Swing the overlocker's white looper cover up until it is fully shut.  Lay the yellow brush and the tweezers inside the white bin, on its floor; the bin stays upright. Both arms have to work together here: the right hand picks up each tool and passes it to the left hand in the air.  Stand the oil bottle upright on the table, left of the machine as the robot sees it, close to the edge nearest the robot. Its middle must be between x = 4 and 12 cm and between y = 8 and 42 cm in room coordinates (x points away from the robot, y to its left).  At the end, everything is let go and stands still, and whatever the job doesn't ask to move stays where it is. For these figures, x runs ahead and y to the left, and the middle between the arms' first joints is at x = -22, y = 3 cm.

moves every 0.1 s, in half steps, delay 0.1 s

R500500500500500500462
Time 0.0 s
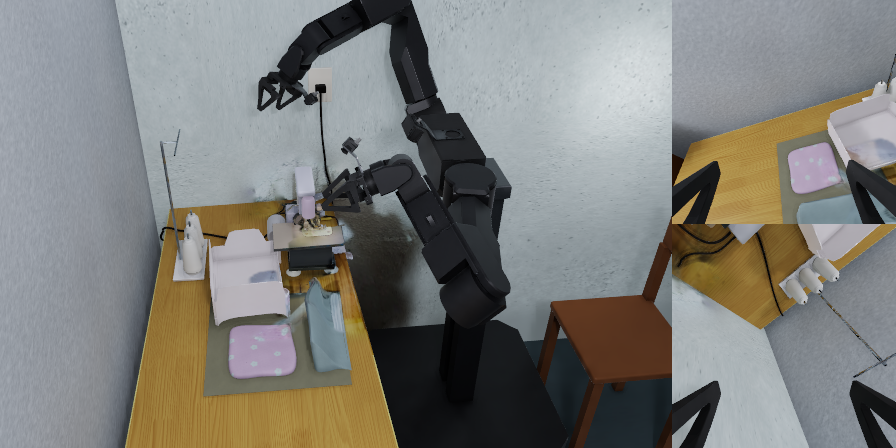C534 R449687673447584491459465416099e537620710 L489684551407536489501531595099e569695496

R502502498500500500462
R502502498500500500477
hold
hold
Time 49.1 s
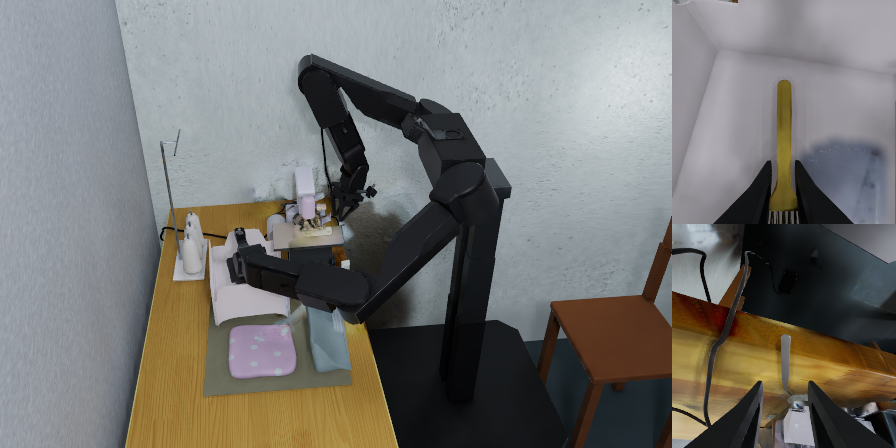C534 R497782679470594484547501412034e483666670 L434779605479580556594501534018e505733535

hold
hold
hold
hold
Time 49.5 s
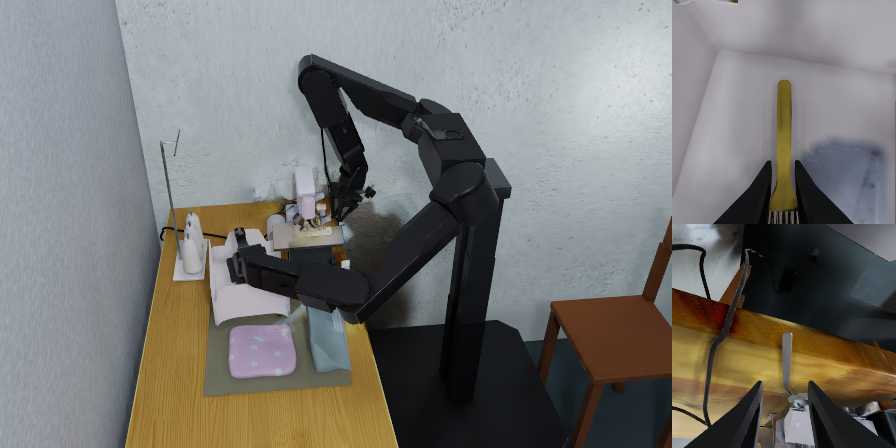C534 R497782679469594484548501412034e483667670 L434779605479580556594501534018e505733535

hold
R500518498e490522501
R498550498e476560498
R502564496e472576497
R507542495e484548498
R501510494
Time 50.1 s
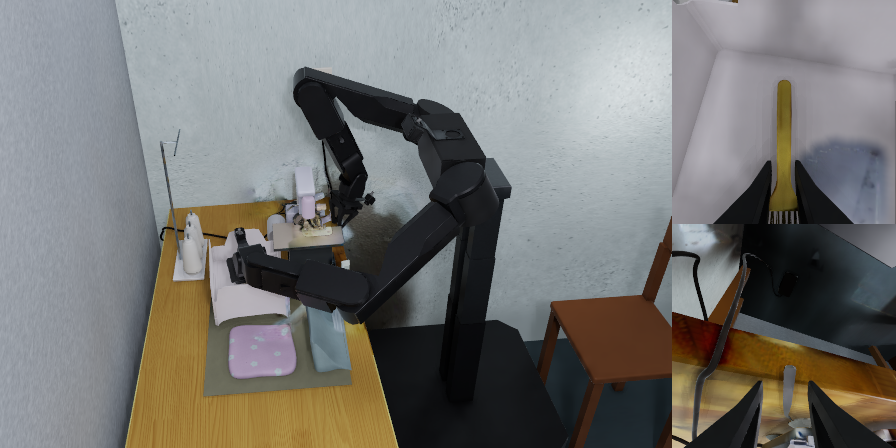C534 R497790679470594484549501413034e480675669 L434779605479580556594501534018e505733535

R495504491
R495504491
R495504493
R495504493
R495504493
R495504493
R495504493
R495504493
R495506493
R495504493
R495504493
R495504493
R495504493498502502466
R495506493498502502466
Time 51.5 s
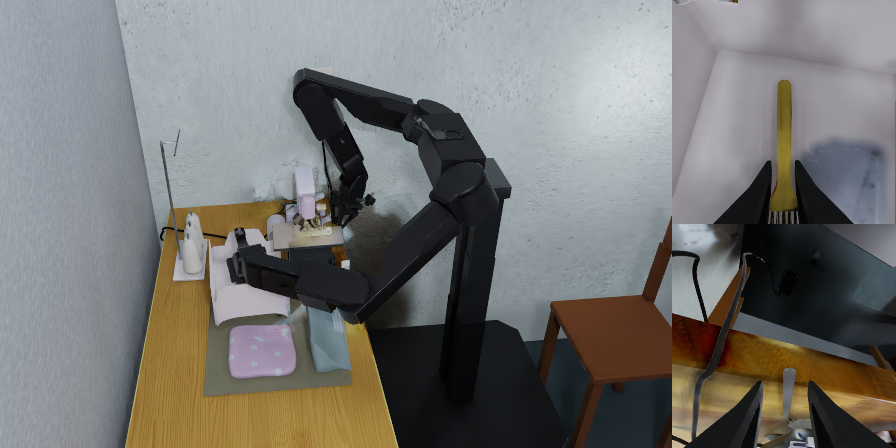C534 R497790680469594485549502413027e480675669 L434779605479580556594501534018e505733535

R501506488496502500480
R501502490496502498495
R501502490496502498495
R501502492496502500495
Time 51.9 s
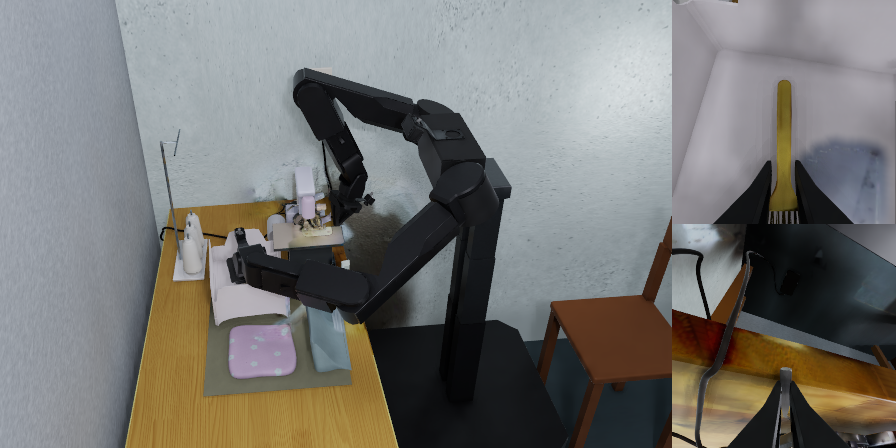C534 R496790680469594485549502413006e480675670 L434779605479580556594501534018e505733535

R501502492
R501502492
R503502492
R501502492
R503502494
R502502496
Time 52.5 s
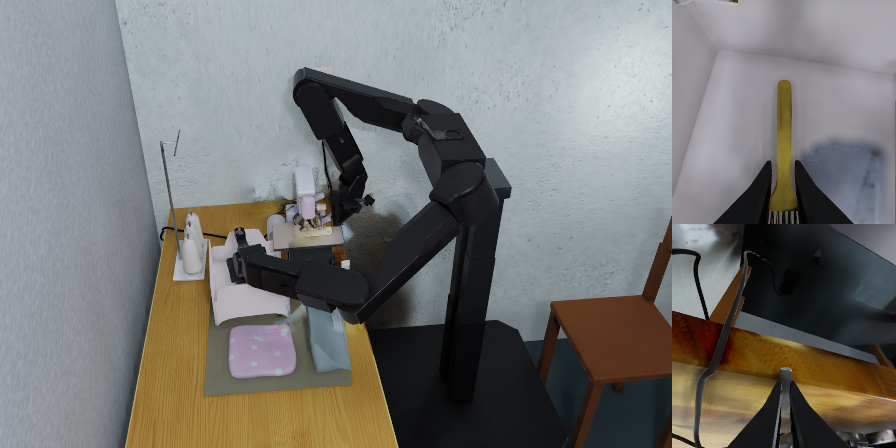C534 R496790680469594484548501412006e479675670 L434779605479580556594501534018e505733535

R502502496
R502502496
R502502496
R502502496
R502502496
R502502496
R502502496
R502502496
R502502496
R511494513504514496495 L500498500500500500523
R519486530509530493495 L500498500500500500523
R532468539510518483495e509450567 L500500500500500500519
R544454547511502475495e520430584
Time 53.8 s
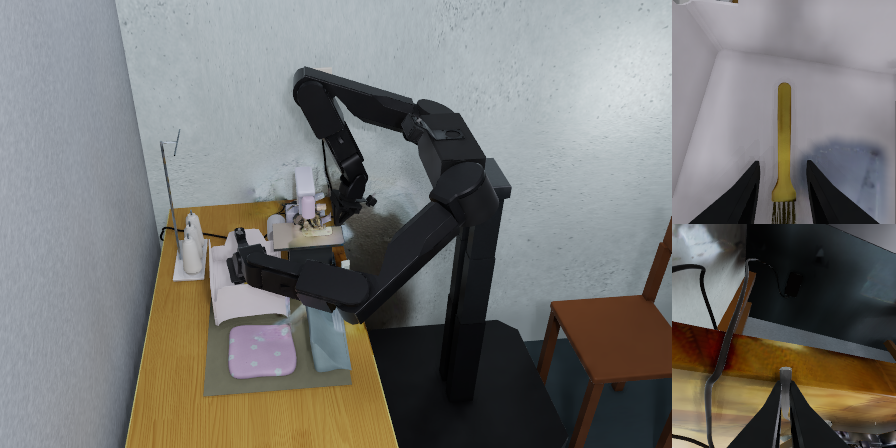C534 R498789682472595490539502408006e480673673 L434779605479580556594501534037e505733535

R531448527500494484495 L512472497502502500500
R524454517499482490495 L522444496
R530460523503482488495e525450551 L526422499506506505500
R526460519503484490495e528448557 L539430488509510509500
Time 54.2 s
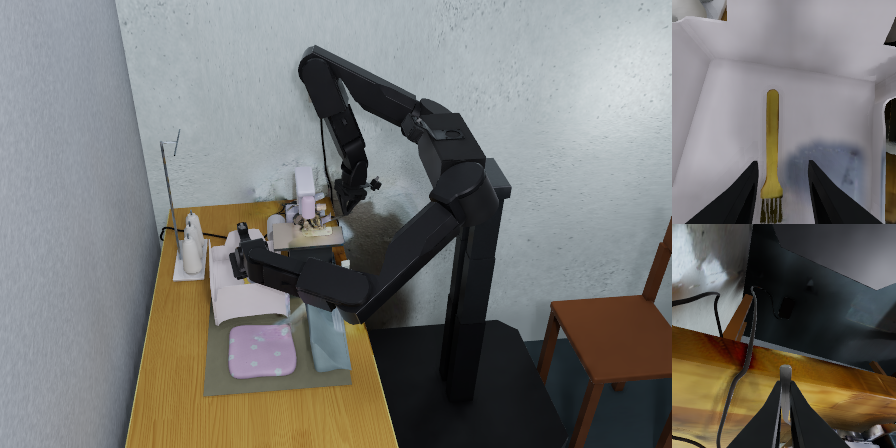C534 R504782687486598491547499412006e483662684 L437774607481580557595499532038e506732534

R524460502497486492495 L555444490513514509500
R524462498499478492495 L569454495515516508500
R516474504502486496495e522468524 L546476499510510503500
R512474505504488496495e524466523 L550482501506510501500
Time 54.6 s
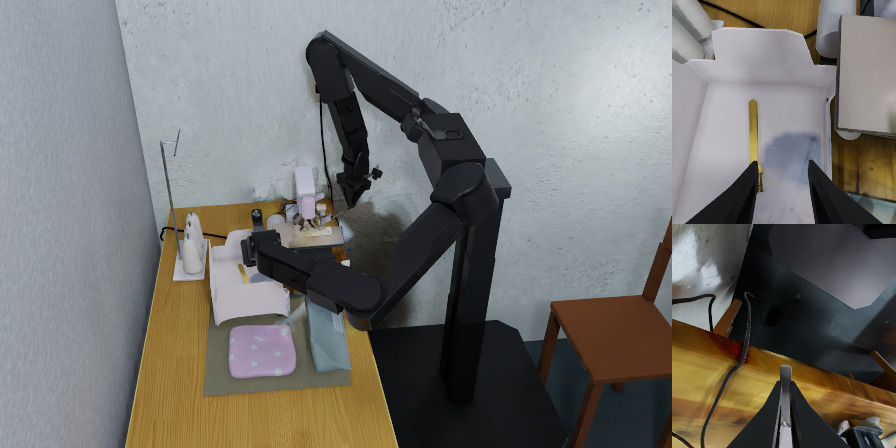C534 R508776687493599488558495419006e488654692 L445763605482575564597503524038e512729526

R514468483497482494495 L562472502508512501500
R508458485498478498495 L577468498508514501500
R503472492500486500495e527466511 L549482493506508501500
R505470486504486500495e527466507 L548484501504508500500
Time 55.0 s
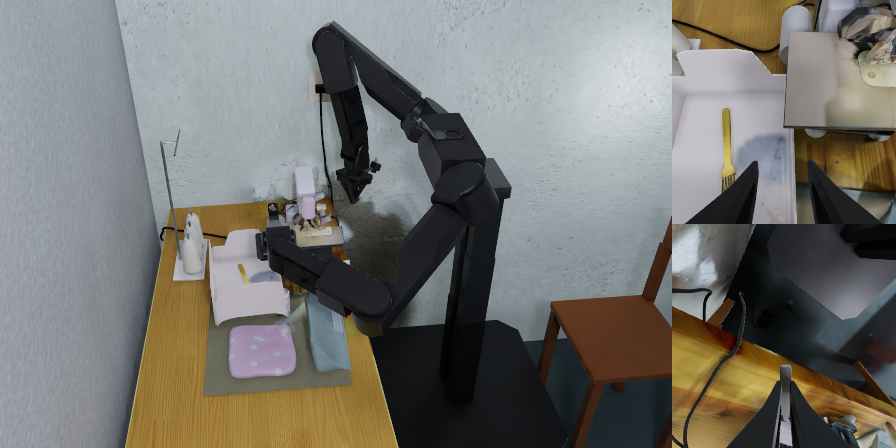C534 R510771685498599487567492426006e493648694 L456758606487572568599503516038e516729521

R507462469500480500495 L562478504502508498500
R504452462498474504495 L580470504502512498500
R502470480500482504495 L553482497500508498500
R502472476502484504495e528472503 L552486501500508498500
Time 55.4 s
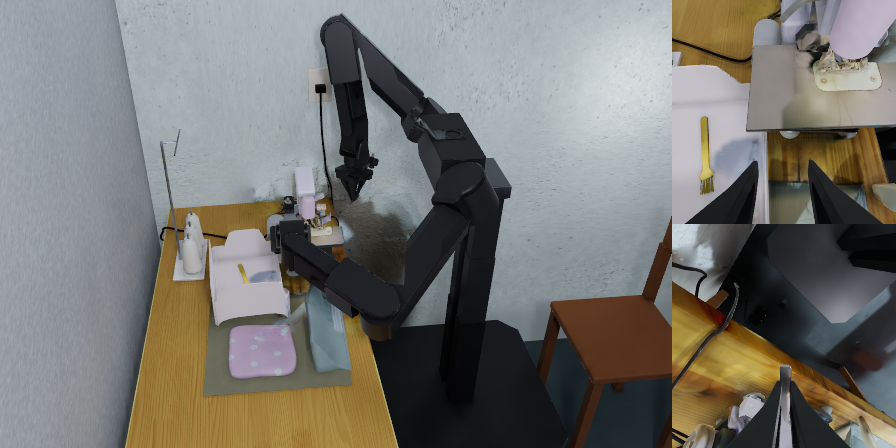C534 R509765680499599486576491435006e498641694 L466753607491572569599503510038e520727517

R502466464502478504495e535466508 L564478506500508496500
R495454445495474506495 L580472506498510496500
R497470472497486506495 L554484501498508498500
R493476471499484508495e522480504 L552482503496508500500
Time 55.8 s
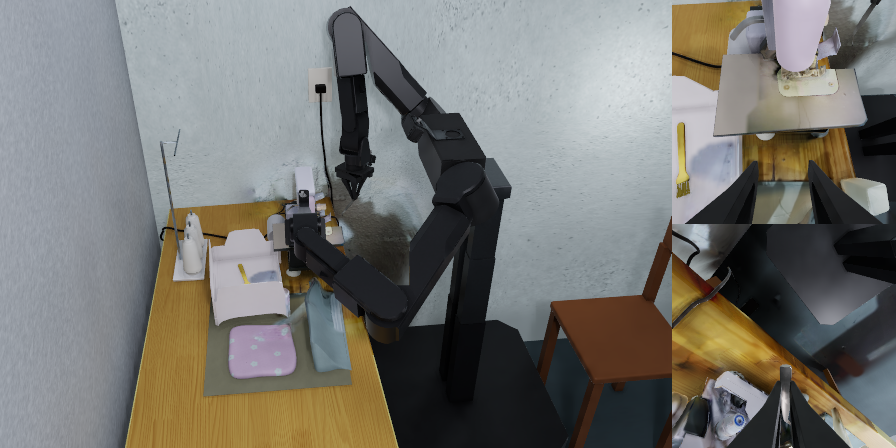C534 R510759672500599485584492446006e504636693 L477749608496572570600500505038e523725514

R500474462499478506495e522482504 L562476506496508496500
R496466443493476507495 L580470506496512498500
R493476469495486508495 L554484503496508500500
R489482467497486510495e510492505 L554482503498506498500
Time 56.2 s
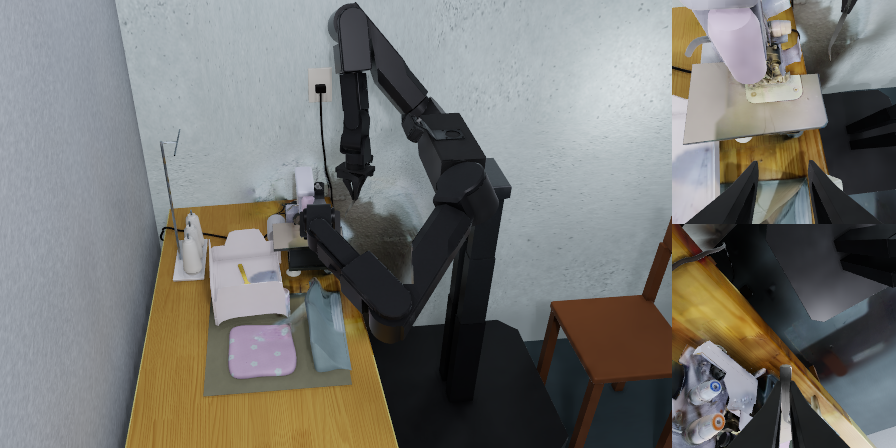C534 R510755664500598482590492457006e507633694 L488745610501574568600499500038e525723512

R496482457497480508495e504496504 L564478506498506496500
R498478439489476507495 L580474506496510500500
R495488467493488505495 L556484504498508500500
R496490461495486508495 L549490511506508503500
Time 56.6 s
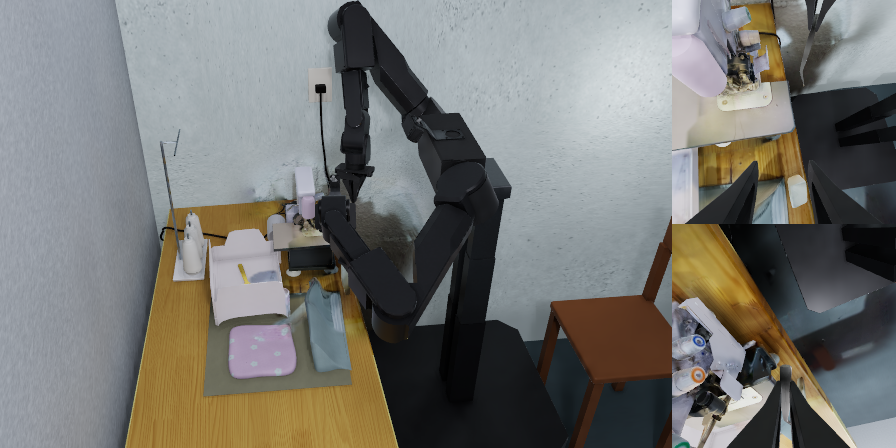C534 R509751655497597477595495469006e508632694 L498741612504575567600497496038e527720511

R500488444493478507495e489508493 L551492517512504505500e519498488
R500490444493476507495e484512498 L553494513510504505500e521500488
R501492448489482505495 L537516516
R496490455491486507495 L517530526
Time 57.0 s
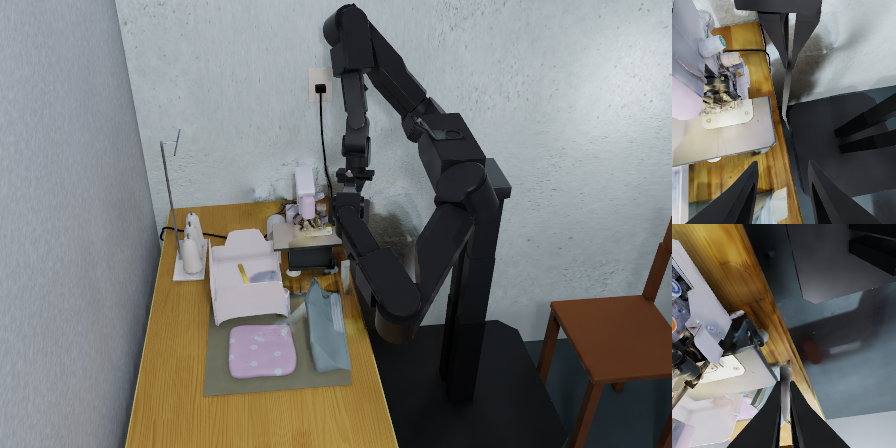C534 R509749644497596471598498482006e507633693 L505739615503571570600502494038e529720510

R496490459493486505495e486512501 L513532529
R499496468498486504495e479518504 L517526530
R503498474496492502495 L514520520
R497498490 L511518515
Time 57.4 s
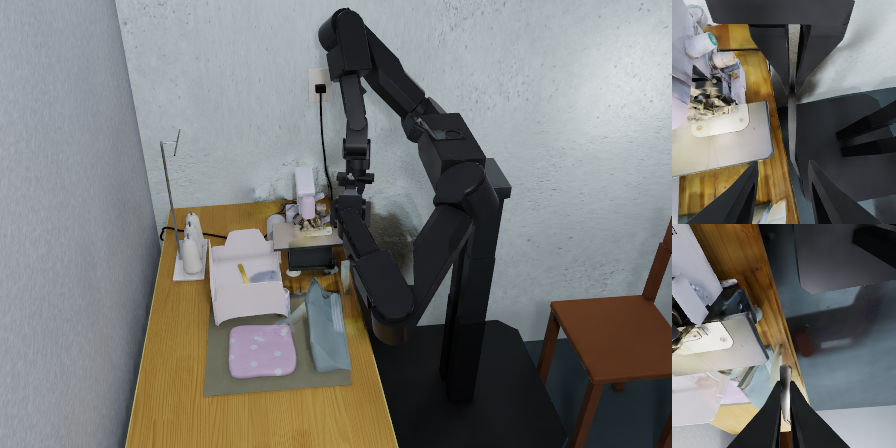C534 R509747636498594467600499492006e504636693 L506743619503571570600501494038e526724512

Re490512517 L509516515
R498502504e486516523 L511516515
L511516513
R500500504 L511516513
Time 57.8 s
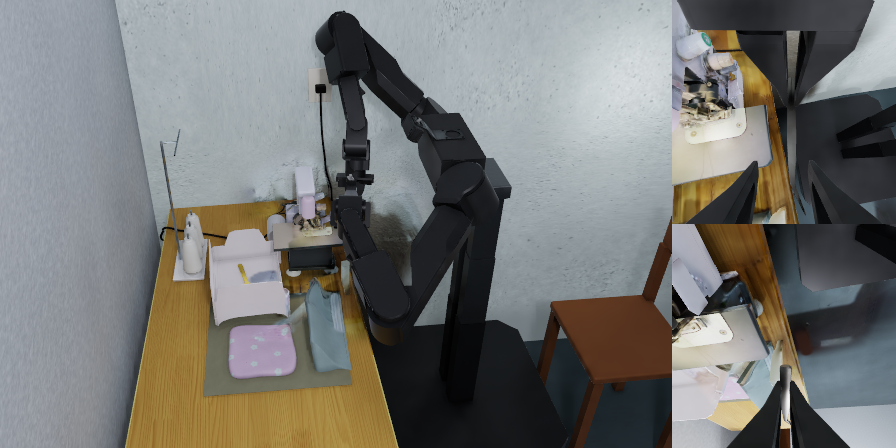C534 R509747635497594466600500492006e502638695 L506745622503571570600501495038e524726514

R502500504 L511516515
R501502506e490514517 L511514511
R502502504e488514517 L512508505
R506500499 L508506501
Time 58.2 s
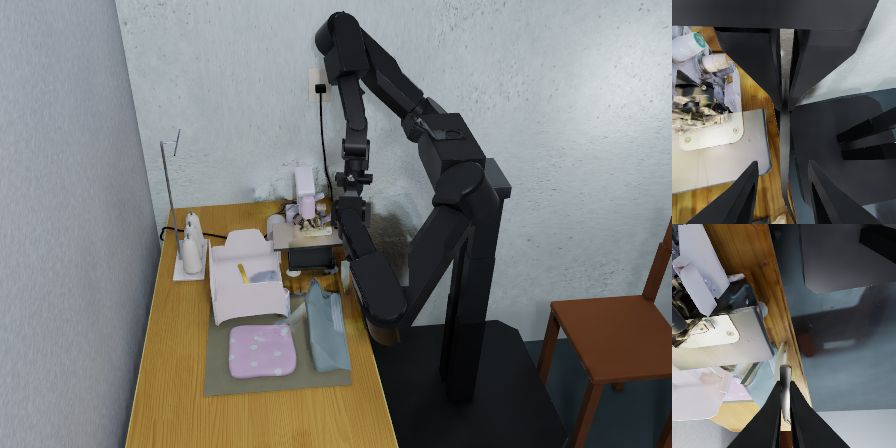C534 R507747636496594467600502492006e502638696 L506747624503571570600501494038e523727516

R506502503 L508506501
R502500504 L508506501
L508506501
L506504501
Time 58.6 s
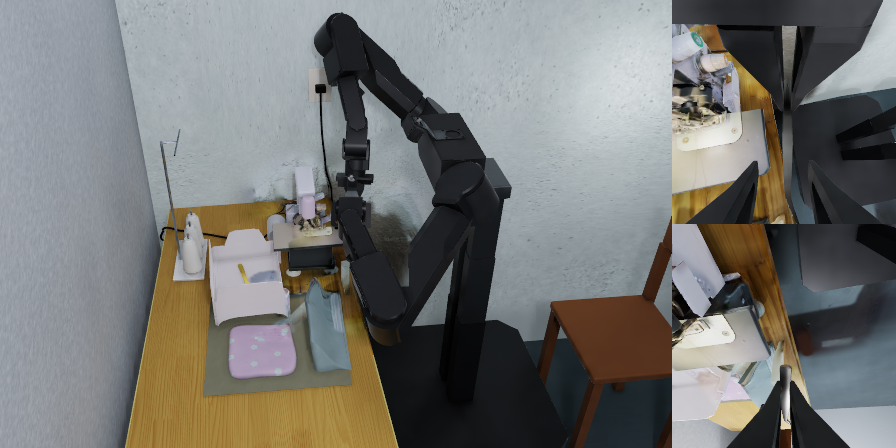C534 R508747636497594466600501492006e501639697 L507747624504571570600501494038e523728516

L504502500
hold
hold
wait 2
L500500500500500500461
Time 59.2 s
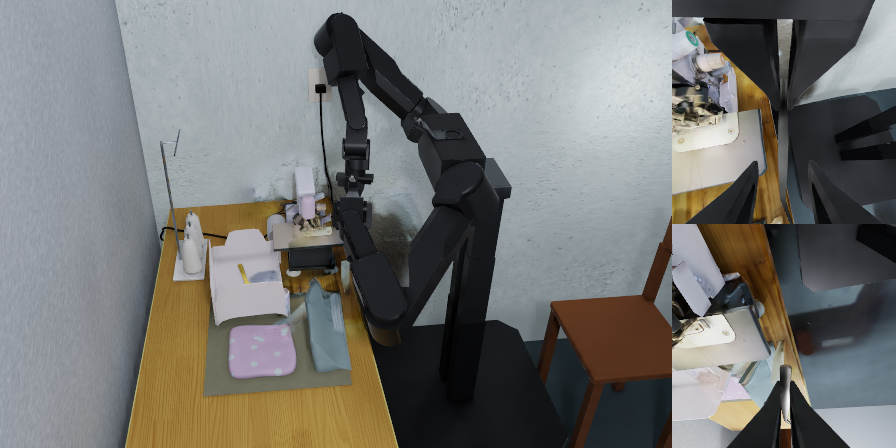C534 R508746636497594466600501492006e501639698 L508747624504571570600500494038e523728516

L500500500500500500461
L498502500500500500476
L502500498500502500492
L502500498500502500493
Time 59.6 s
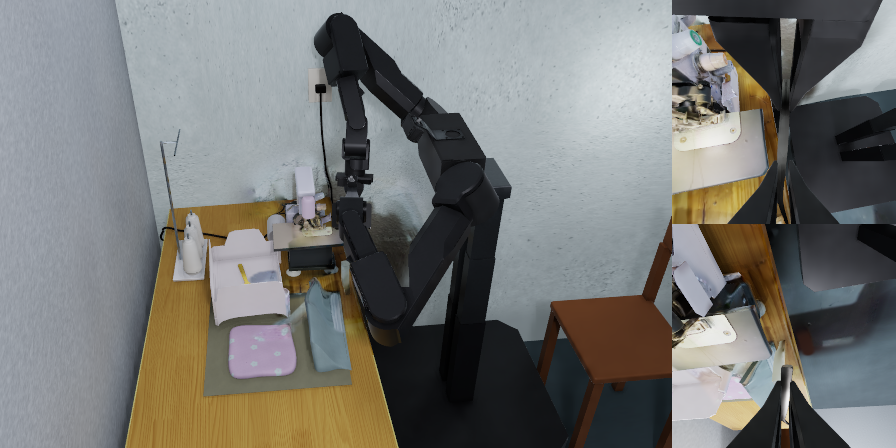C534 R508746636496594466600501492006e501640698 L507748624504571571600500495007e523728516

L502500500500502500493
hold
hold
hold
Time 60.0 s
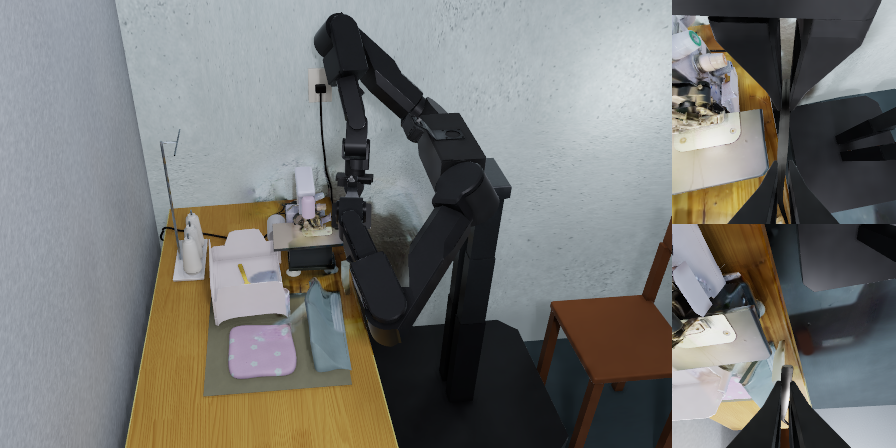C534 R508746636496594466600501492006e501640698 L507748624504571571600500494007e523728516

hold
R500500500500500500521
R500500500500500500521
R496500500500500502516
hold
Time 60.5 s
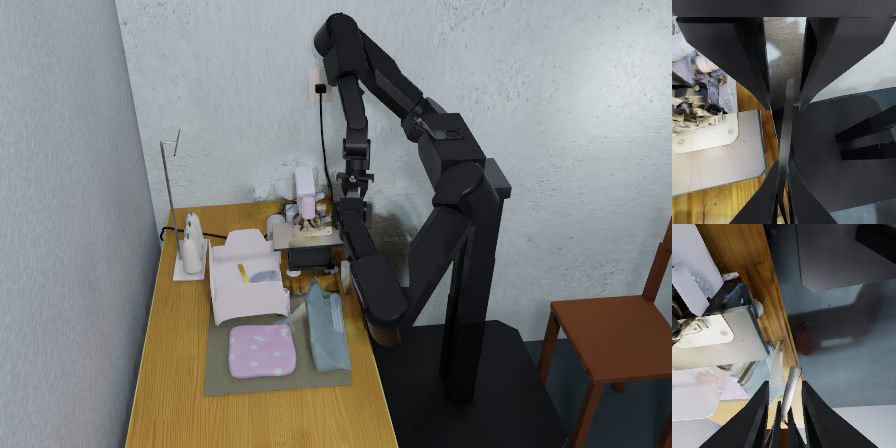C534 R509746636497594466600501493025e501640698 L508748624504571571600501493006e523728516

hold
hold
hold
hold
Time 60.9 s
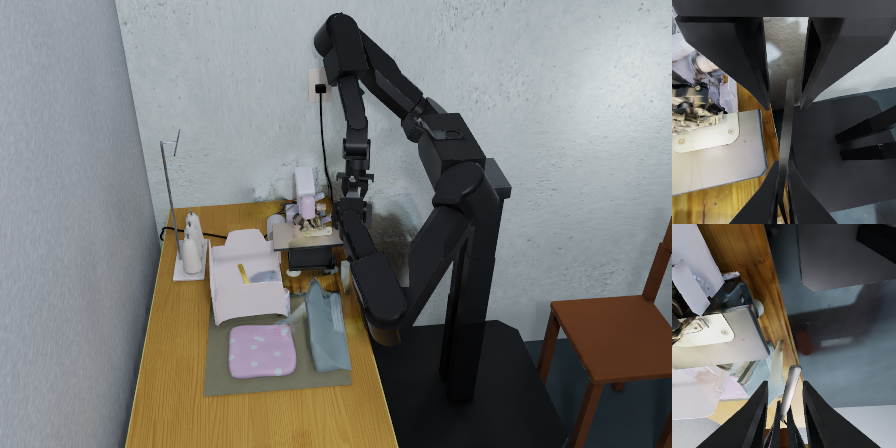C534 R509746636497594466600501493026e501640698 L507748624504571571600501493006e524728515

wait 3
L487498473498494500494
L475496445496490500494
L463494424496486500494
L464494442496486502494
L450494461498486502494
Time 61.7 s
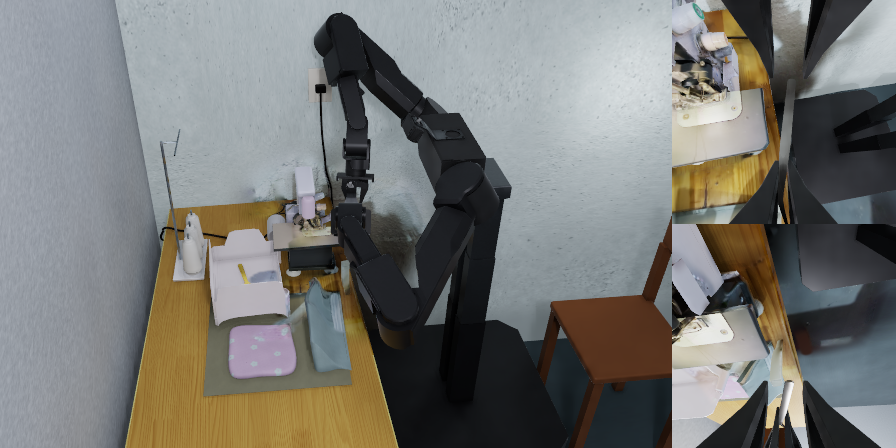C534 R509746635497594466600501493026e501640698 L506748615503573569600499496006e529725511

L439494466498488502494
L420494456496482502494
L437490467498486502494
L437490466498486502494
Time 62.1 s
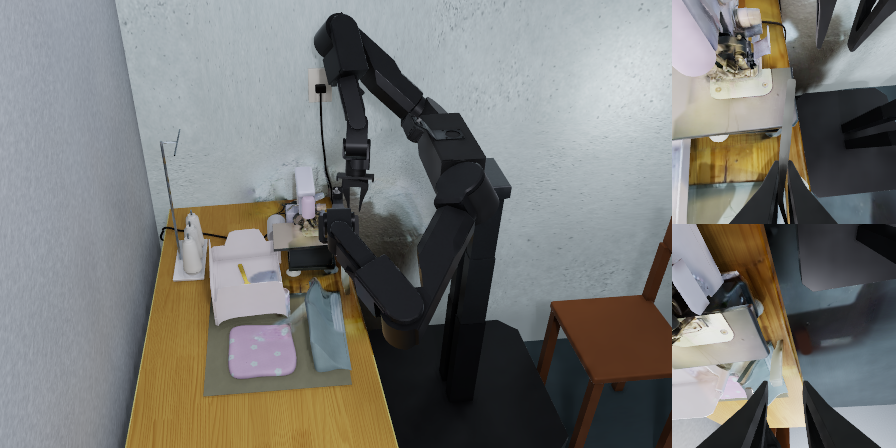C534 R509746635497594466600501493026e501640698 L496749610499574567600499503006e531723509

L432492461498486502494
L416494455496484502494
L437492466498486502494
L437492469498486502494
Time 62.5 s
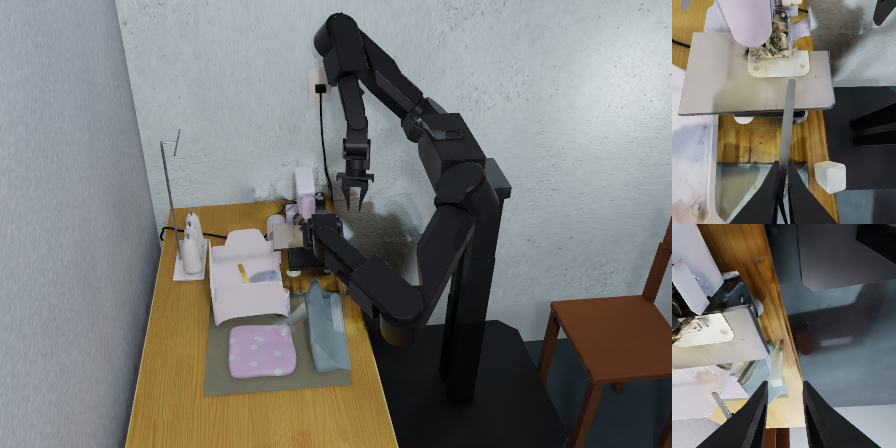C534 R509746635497594466600501493026e501640698 L485750603495576564599499510006e530721509

L431496467498488502494
L415496463498484502494
L436496473498488502494
L440502480496488502494
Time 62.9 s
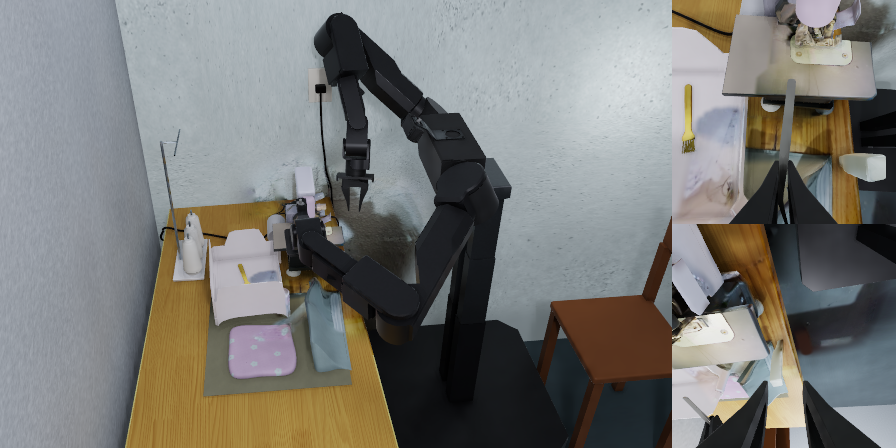C534 R509746635497594466600501493026e501640698 L474751598491577563598498517006e528721510

L430510481496486502494
L417514482496486502494
L441508484496490502494
L446518497496488502494
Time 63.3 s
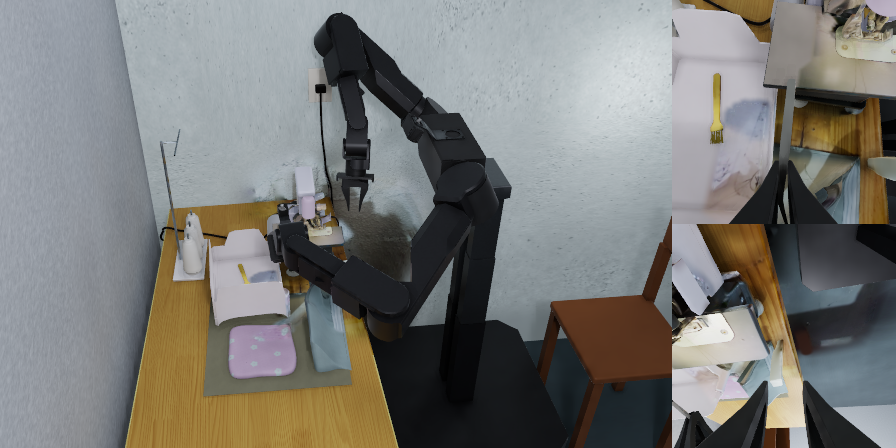C534 R509746635497594466600501493026e501640698 L463754595487579560597498524006e523722514

L443532508496488504494
L439542522498490500494
L462530514498492498494
L468538515496492498494
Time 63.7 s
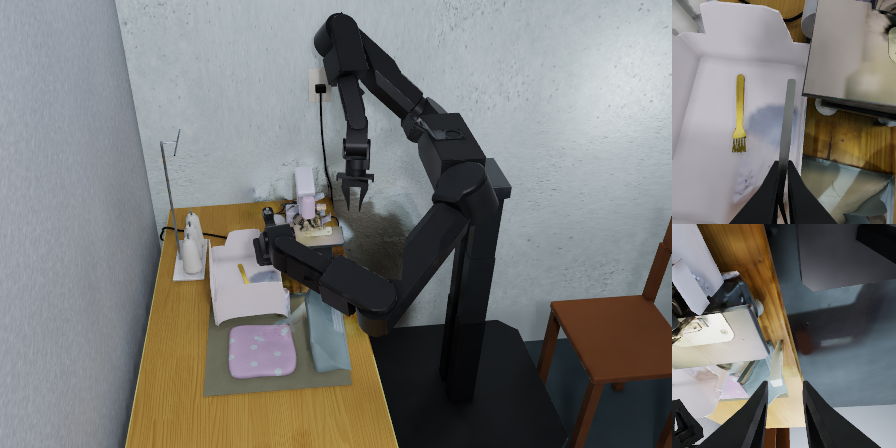C534 R509746635497594466600501493026e501640698 L453759599482580557596501529006e517724519

L468548523496492500494
L465554531498492496494
L481540526
L481534508
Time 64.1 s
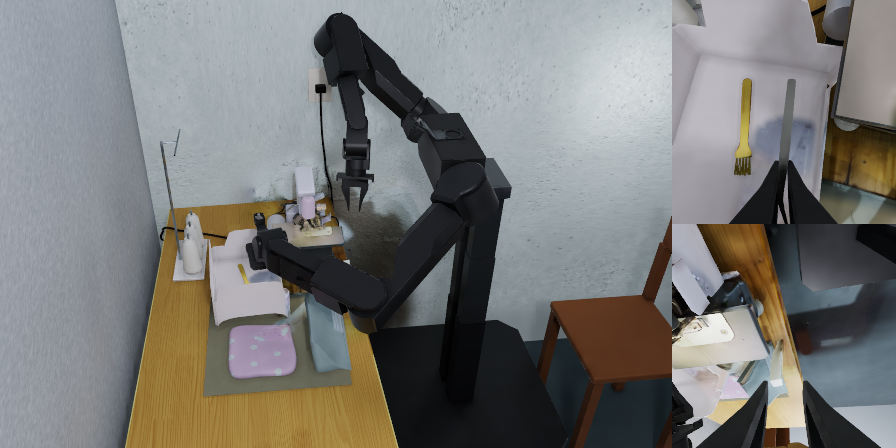C534 R509746635497594466600501493026e501640698 L447767604481581555594500533006e513728524

L480532500
L484538498
L489532505
L491526505
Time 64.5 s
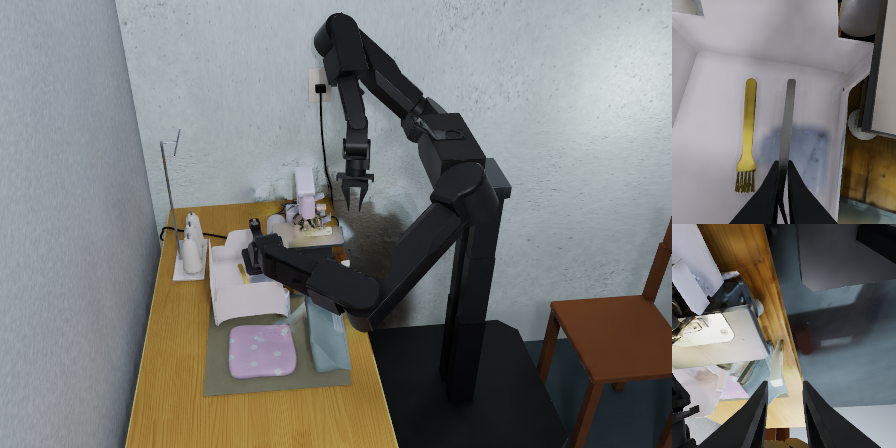C534 R509746635497594466600501493026e501640698 L444773605480581555594500534006e511730527

L490520499
L494520497
L496520498
L498522496
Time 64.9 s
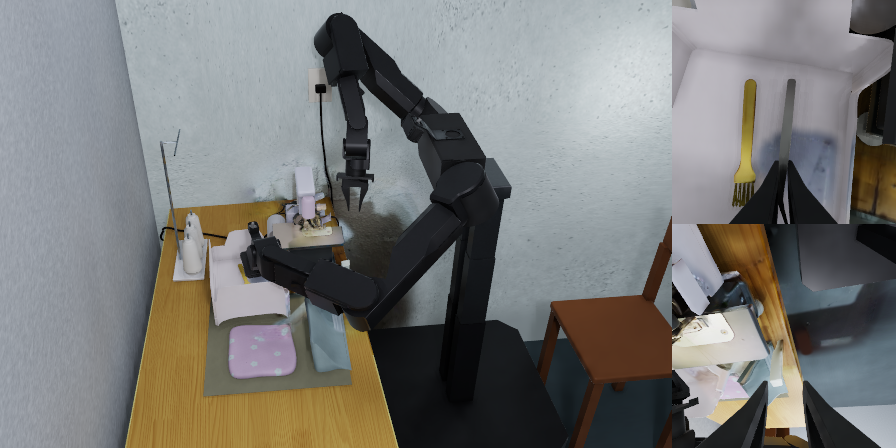C534 R509746635497594466600501493026e501640698 L443776606480581555594500534006e510731529

L498522496
L498516496
L498508496
L498504496
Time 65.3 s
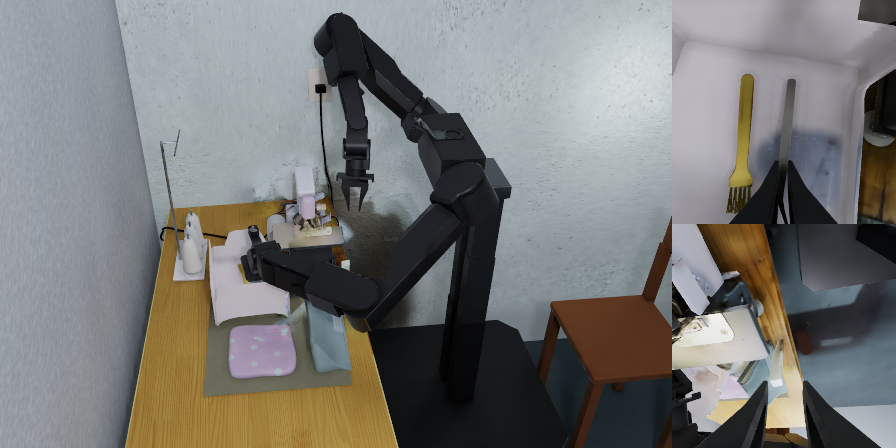C534 R509746635497594466600501493026e501640698 L443778606480581554594500534006e510732530

L498504496
L498504496
L498504496
L498502496
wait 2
